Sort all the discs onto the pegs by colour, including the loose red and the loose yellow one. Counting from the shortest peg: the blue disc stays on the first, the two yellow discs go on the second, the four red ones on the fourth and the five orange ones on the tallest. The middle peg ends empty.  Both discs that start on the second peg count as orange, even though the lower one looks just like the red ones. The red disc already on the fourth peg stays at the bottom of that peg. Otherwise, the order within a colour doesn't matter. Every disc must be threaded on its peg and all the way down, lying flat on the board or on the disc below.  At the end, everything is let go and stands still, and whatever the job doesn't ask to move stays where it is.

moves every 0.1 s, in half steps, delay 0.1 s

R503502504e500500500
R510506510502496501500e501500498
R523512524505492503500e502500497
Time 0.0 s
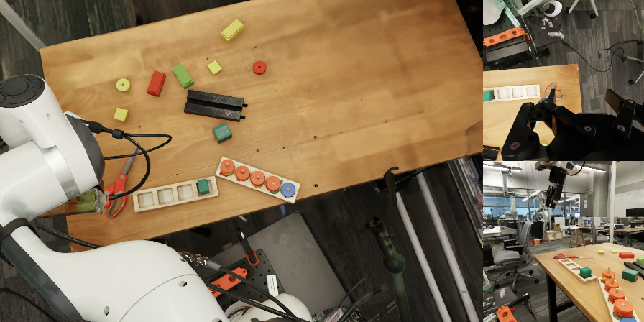C575 R415718283487594469403482484081e504637214

R539518540509488505500e505500496
R557526557513482505500e506500494
R574532569517478507500e508500490
R589538575519472506500e508500486
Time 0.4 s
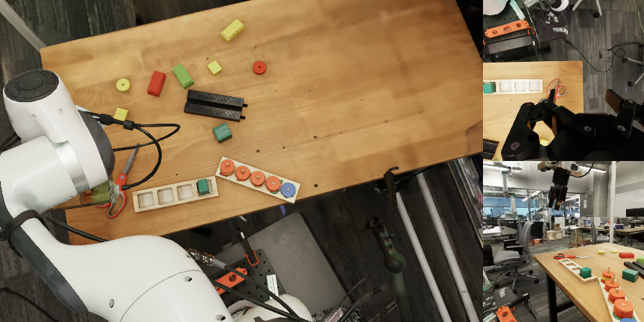C575 R420720288487595471405480477081e504637215

R602540575521468507500e511502481
R616542576524464506500e513502477
R625542572525462505500e514502471
R635542566526458503500e514502467
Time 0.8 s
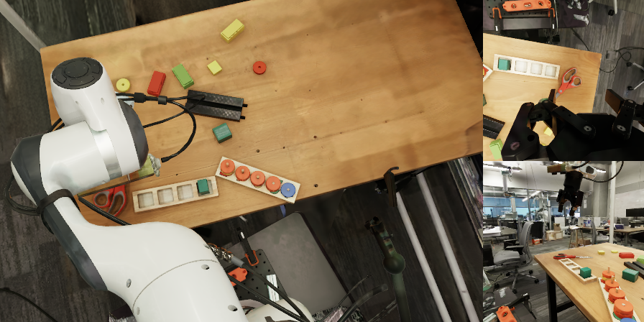C575 R434727300488597477410479461081e504637215

R639542559526456503500e513502464
R644542550525454500500e513504461
R646542542525452500500e511504460
R645542535524450498500e509504459
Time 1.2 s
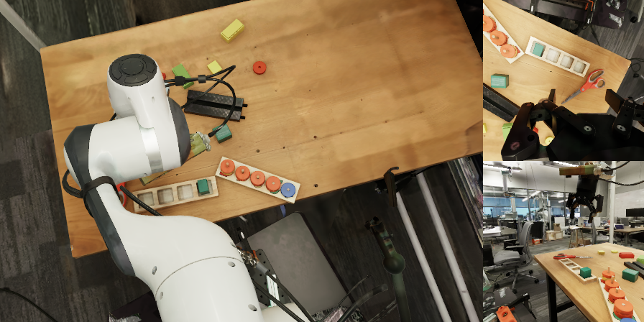C575 R457736311491599485423484438081e506637212

R643540527523450497500e508504461
R638536520521450496500e506504460
R631534511519452495500e504504461
R621530506518454496500e504504461
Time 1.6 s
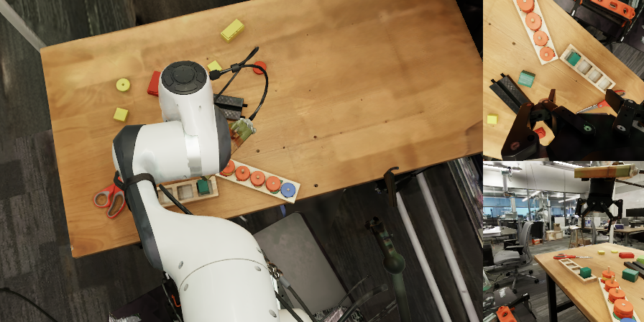C575 R478743315495600492441490420081e506637210

R610526500516458495500e501506462
R599522496515460494500e500506463
R586518493513464493500e499504465
R570514493513470493500e500504468
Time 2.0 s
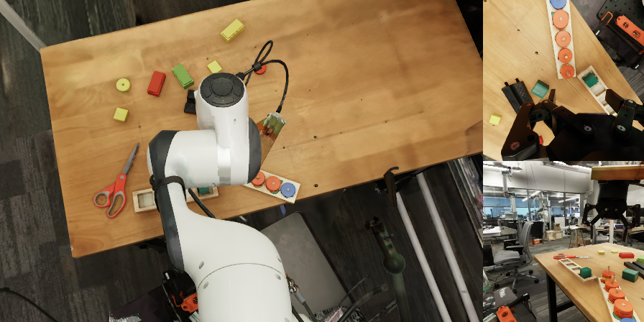C575 R493748315498600495458495410081e506637208

R556508494510476494500e498504471
R540502495509484496500e499504474
R527496497508490498500e499504477
R519494499508494498500
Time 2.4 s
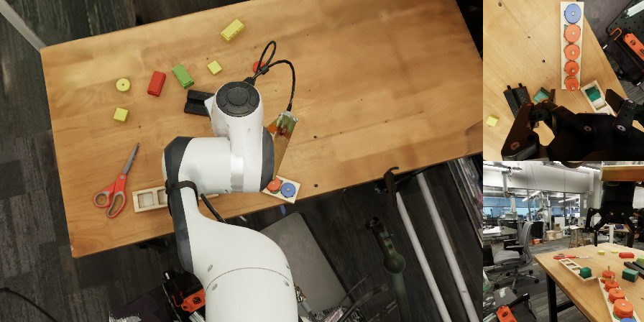C575 R498750314499600497466497406081e506637206

R513492501506496497500
R513492501506496497500
R513492501505496498500
R512492500505496498500
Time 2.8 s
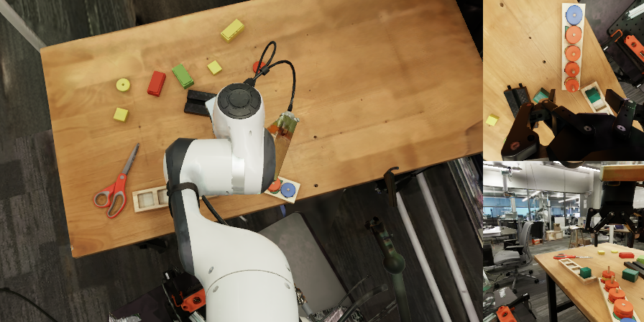C575 R499750314499600498467498406081e506638205

R512494500
R507496499
R504498500
hold
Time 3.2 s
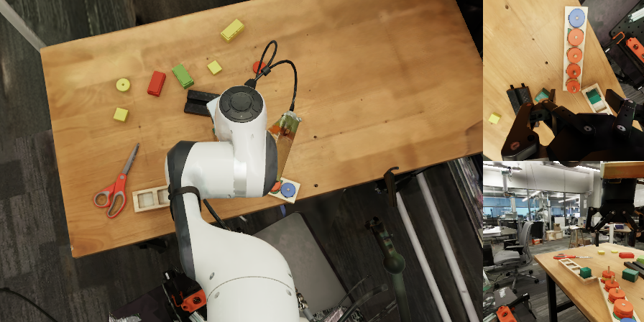C575 R500749314500600500468500405081e506638204

hold
hold
hold
R489518508500502500491
R478536515500504500491
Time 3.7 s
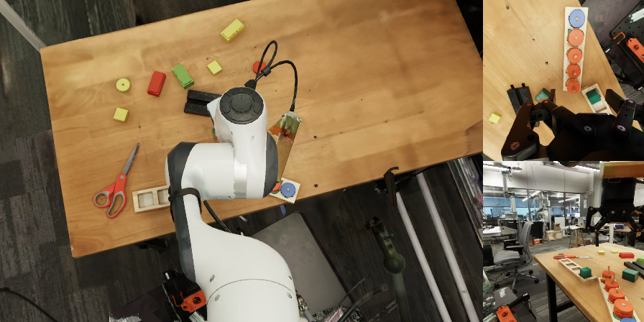C575 R500749314500600501468501405080e506638204

R461570521498504499494
R446600527497506501500
R446610523496508500500
R453610515495510502500
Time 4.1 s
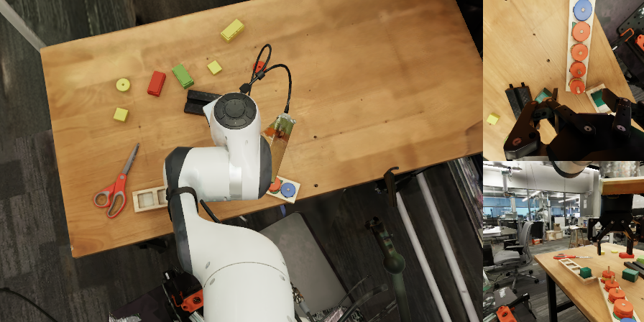C575 R496759317501600503468503405073e505637211

R465588506495510502500
R474564497496508503500
R479536497496508503500
R480518498498508503500
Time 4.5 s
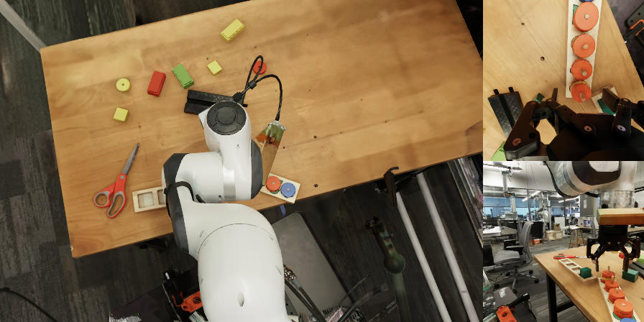C575 R495770317501600501467501406073e504637220

R479506500498506503500
R481504501498506503500
R479504500498506503500
R479504500498506503500
R481504501498506503500
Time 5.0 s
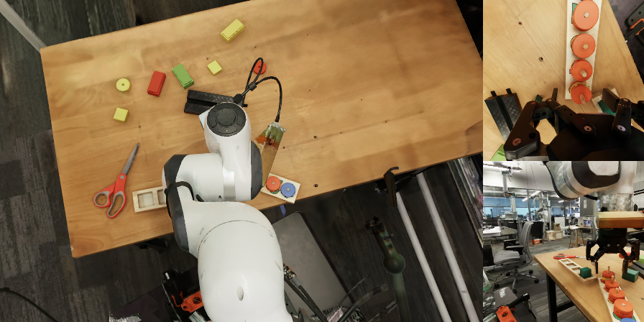C575 R494770317501600501466501406073e504637221

R486504501
R492504502
R498502503
R500500504
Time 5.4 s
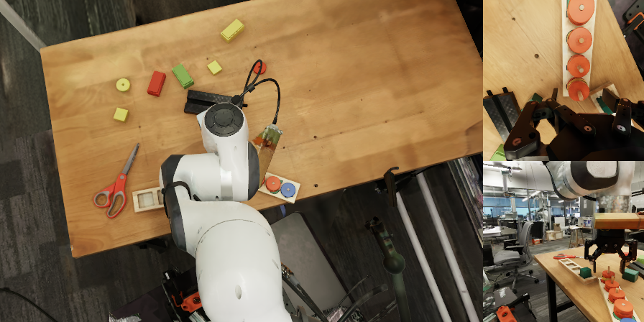C575 R492771316500600500464500407073e504637221

R499498506
R502498505
R500498504
hold
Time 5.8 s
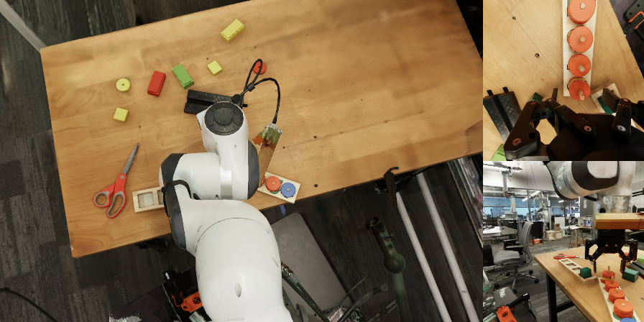C575 R492771317500600500464500407073e504637222

hold
hold
hold
R501500498500500500460
R501500498500500500460
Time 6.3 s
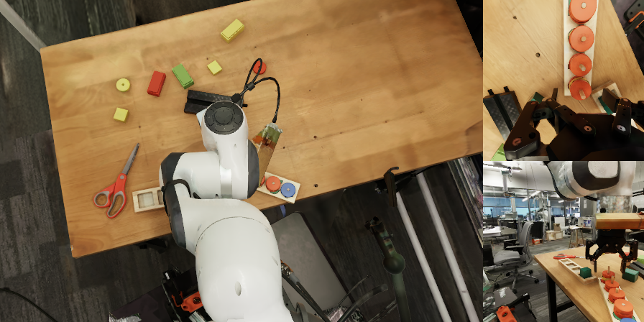C575 R492771317500600500464500407070e504637222

R501500498500500500460
R501500498500500500460
R501500498500500500460
R501500498500500500460
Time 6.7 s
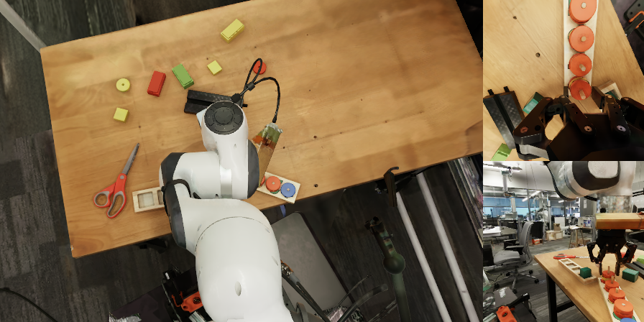C575 R492771317500600500464500407035e504637222

R501500498500500500465
R501500498500500500465
R501500498500500500465
hold
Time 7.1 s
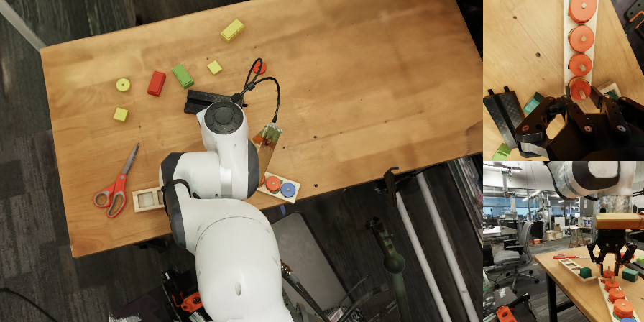C575 R492771317500600500464500407035e504637222

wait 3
R501490494
R502480488
R502462488
R501444489
R502430492
R501422494
R501432494
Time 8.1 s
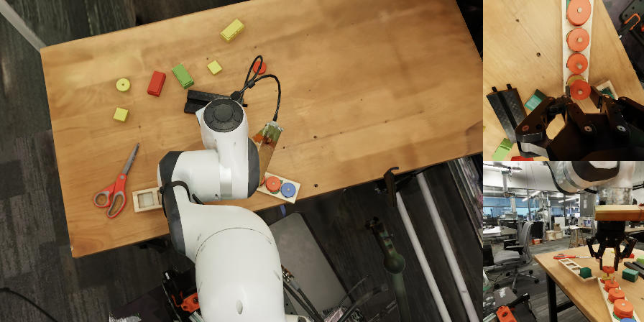C575 R492764316500600500464500407035e505637217

R501448494
R528476483504500500490
R552498472509500500490
R562510466514500499490
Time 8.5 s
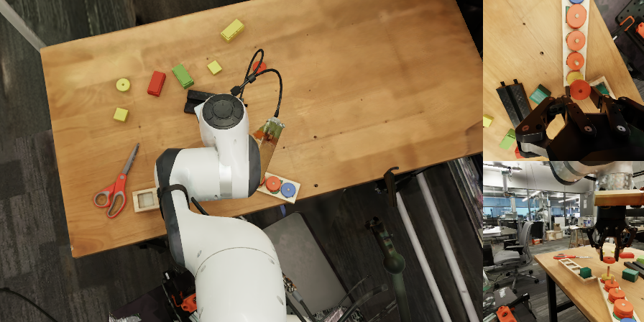C575 R493759316500600501463501407035e505637211

R564514467519498499490
R544520474522496498490
R529524482522494498490
R517520486517494498490
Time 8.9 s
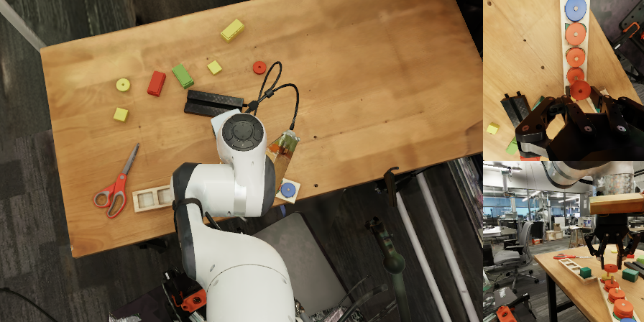C575 R500763313499600509462508408035e506637207

R512514491511494497490
R510504494508494498490
R510498499506494497490
R510494499505494498490
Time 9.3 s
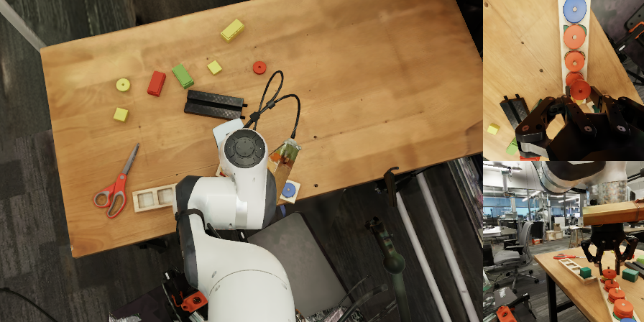C575 R500765312499599512462511408035e506638205

R510494499504494497490
R510494499504494497490
R510494499504494497490
R508496498504494497490
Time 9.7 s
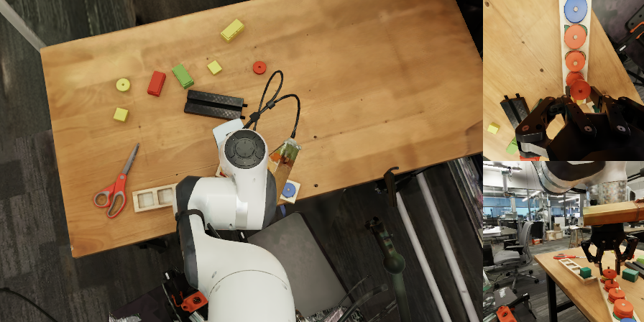C575 R501765312499599513463511408035e506638205

R506496497
R504498497
hold
hold
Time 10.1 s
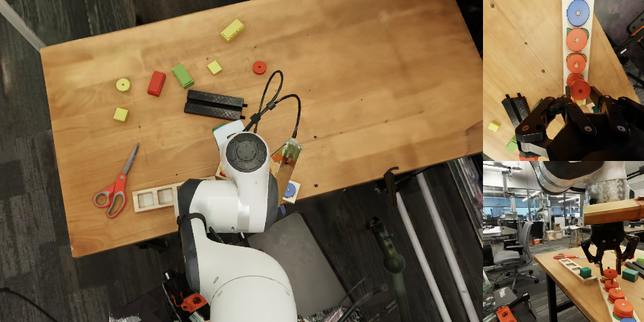C575 R502765311500599514465513407035e506638204

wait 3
R498504503
R498508503
R498510508
R498512512
R497514514
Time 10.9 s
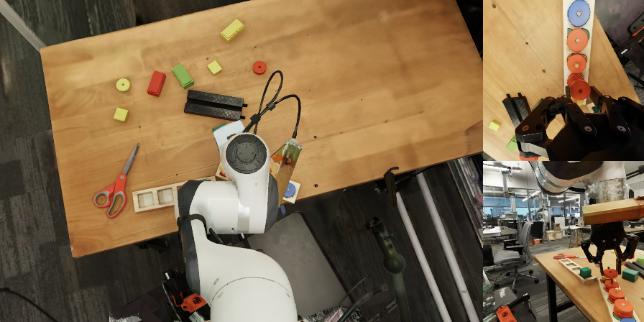C575 R502765312500599515465514407035e506638204

R498512512
R498510512
R496506511
R496504511
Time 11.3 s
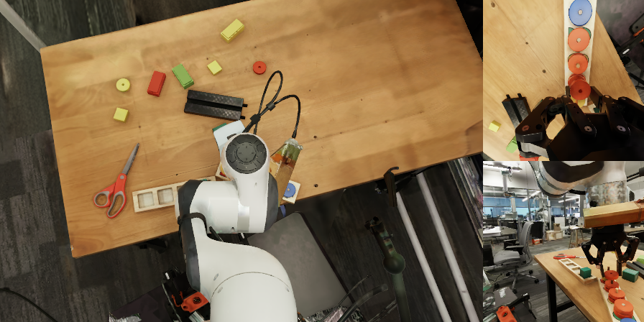C575 R502766312500599515465514407035e506638205

R497504510
R497506510
R498508508496498500490
R499510506491498500490
R500510504487500499490
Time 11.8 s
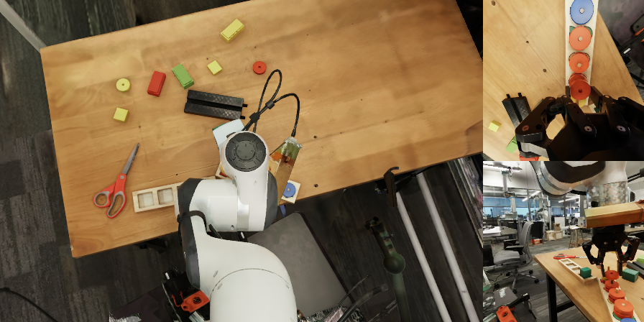C575 R501766313500599514465513407035e506637207

R499510502482500499490
R500510500478500499490
R500514500478500499490
R500514500480500498490
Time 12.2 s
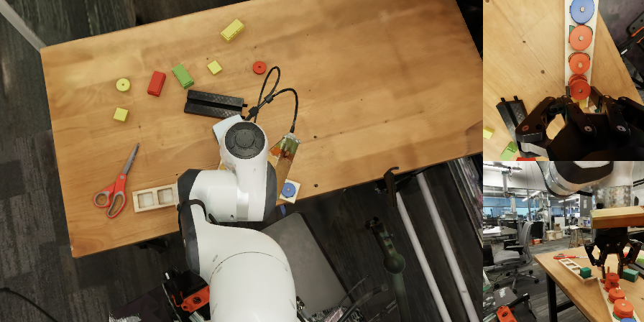C575 R501768313500600506466506406035e506637212

R501516498487500499490
R500516496491500500490
R501512494493500501490
R500506496
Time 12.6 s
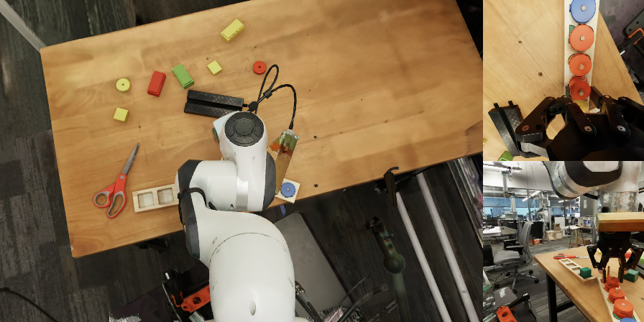C575 R501771314500600502466502406035e506637217

R501504494
R499504493
R499504493
R499504493
R499504493
R499504493
R499504493
R499504493
